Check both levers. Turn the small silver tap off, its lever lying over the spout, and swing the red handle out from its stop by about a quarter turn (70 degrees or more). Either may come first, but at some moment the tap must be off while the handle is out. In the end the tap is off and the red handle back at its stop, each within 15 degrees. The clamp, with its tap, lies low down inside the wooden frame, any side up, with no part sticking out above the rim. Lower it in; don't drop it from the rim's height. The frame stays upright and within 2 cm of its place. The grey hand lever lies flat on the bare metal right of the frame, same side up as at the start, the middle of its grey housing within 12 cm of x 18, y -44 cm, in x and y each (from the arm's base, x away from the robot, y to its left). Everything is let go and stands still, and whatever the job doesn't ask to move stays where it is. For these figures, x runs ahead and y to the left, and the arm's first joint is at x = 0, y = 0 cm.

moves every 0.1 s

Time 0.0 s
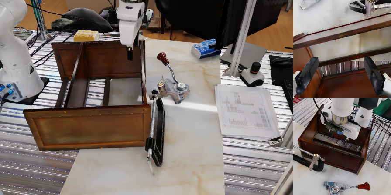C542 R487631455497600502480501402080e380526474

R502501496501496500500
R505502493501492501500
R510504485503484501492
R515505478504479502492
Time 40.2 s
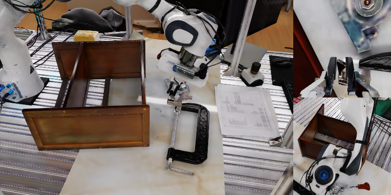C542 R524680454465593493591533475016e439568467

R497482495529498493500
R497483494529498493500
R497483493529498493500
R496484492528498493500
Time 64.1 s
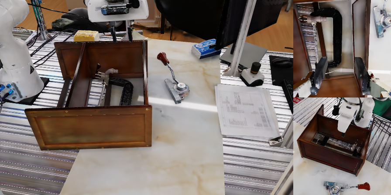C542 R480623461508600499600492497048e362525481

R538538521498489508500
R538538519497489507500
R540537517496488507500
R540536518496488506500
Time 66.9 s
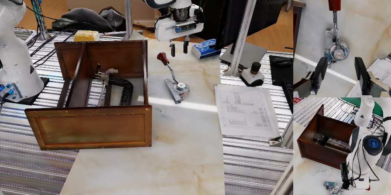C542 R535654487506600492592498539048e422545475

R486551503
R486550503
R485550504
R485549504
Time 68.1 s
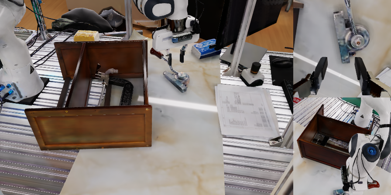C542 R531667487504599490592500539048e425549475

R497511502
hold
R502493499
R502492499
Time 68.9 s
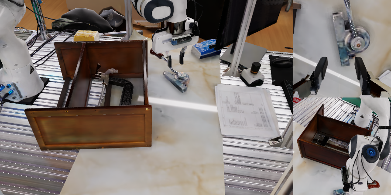C542 R532668488506599491592498540048e426549475

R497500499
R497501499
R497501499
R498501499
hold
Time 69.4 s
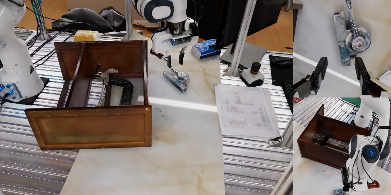C542 R531669487505599490592499540048e426549475

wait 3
R499501506501498501500
R499501512501495501500
R498503527501488500500
R497504538500482500500
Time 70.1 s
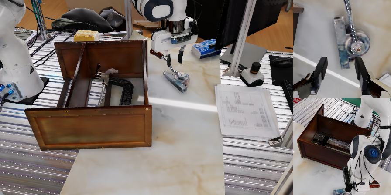C542 R531668490504599491591500542048e426549475

R497513543500478500500
R498521544500478500500
R500522533500483500500
R504530520501489499500
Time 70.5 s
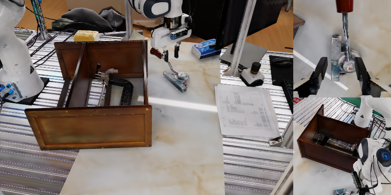C542 R529670502505599491582501558048e426550477

R508533510501493498500
R509534504501495498500
R510533503501496498500
R510528503501497498500
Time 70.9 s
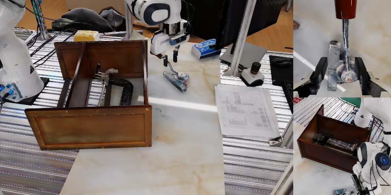C542 R528679503505600492579501561048e429553477

R510523503501497498500
R510519504501497498500
R510517504500498498500
R510517503500498498500
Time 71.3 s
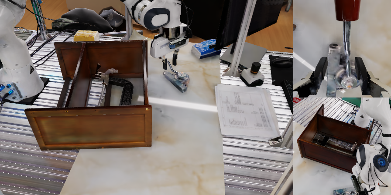C542 R528682503504600492579502561048e431555477

R510517503500498498500
R510517503500498497500
R510515504500498497500
R510512504500498497500
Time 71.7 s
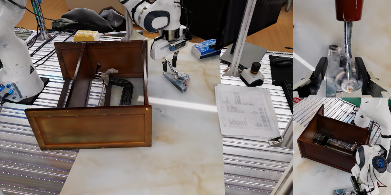C542 R528684503504600492579501562048e432556477

R509510504
R510508504
R509508504
R509508503
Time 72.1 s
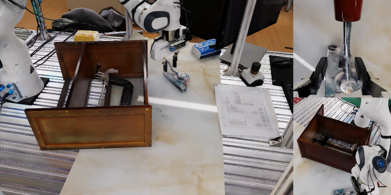C542 R528685504505600492578501562048e432557478

R508508503
R506506502
R504504501
R502501500
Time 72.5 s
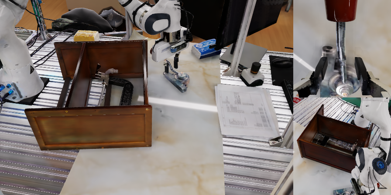C542 R530687504507599492578500563048e434558479

hold
R500498499
R499498499
R498498500
R498498499
R498499499
R498499499
R498499499
R498499499
R498499500
R498499500
R498499499
R498499500
R498499500
R498499500
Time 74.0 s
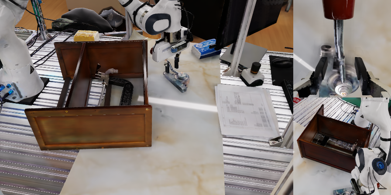C542 R531687504507599492578499563048e434559479

R497497499500500501476
R496496499500500501476
R496496499500500501463
R496496499500500501474
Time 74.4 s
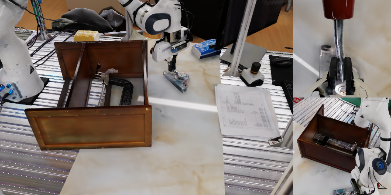C542 R531687504507599492578499563010e434559479

R496497499500500501488
R496497499500500501492
R496497499500500501492
R497497499500500501492
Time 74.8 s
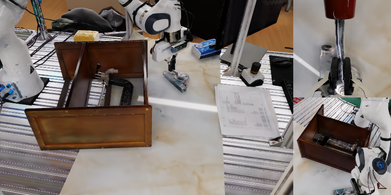C542 R530687504507599492578500563008e434558479

R498497499
R499497500
R500497500
R501497500
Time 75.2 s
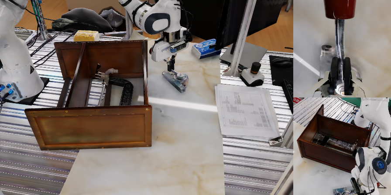C542 R529687504506599492578501563008e433558478

R502497501
R502498501
R502498501
R502498501
R502493501
R502488501
R503484491501506499492
R504482480501513499492
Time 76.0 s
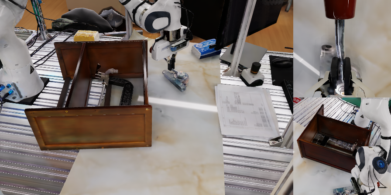C542 R530685503506599492578500562008e432557478

R504487470501519499492
R504493467500521500492
R503498470500520500492
R503503477500517500492
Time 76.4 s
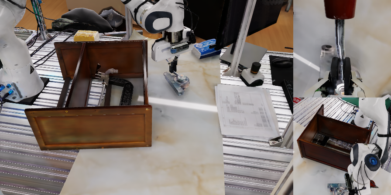C542 R530682494505599491587500550008e431555475

R503505484500515499492
R504505489501512499492
R504506491501511499492
R504506493501509499492
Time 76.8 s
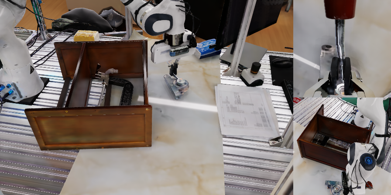C542 R530683489504599490591501541008e431555475

R505509496501507499492
R505512498501506499492
R505514501501505499492
R506514502501504499492
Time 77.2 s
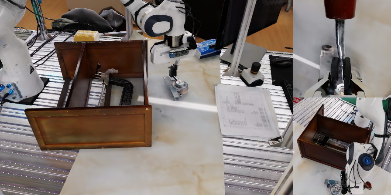C542 R530684488503599490593501538008e431556474

R506512502501504499492
R507510502501503498492
R508508502501503498492
R509507502501503498492
R509507502501503498492
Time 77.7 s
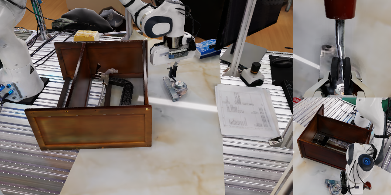C542 R529685488502600490593501537008e432556474

R509507502501503498492
R508506502
R507504502
R505501502
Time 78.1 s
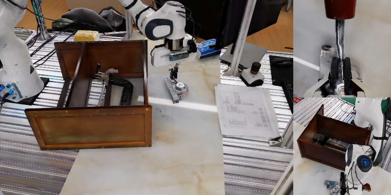C542 R531687488503600491594500535008e433558474

R503499502
R501498501
R499498500
R498499499
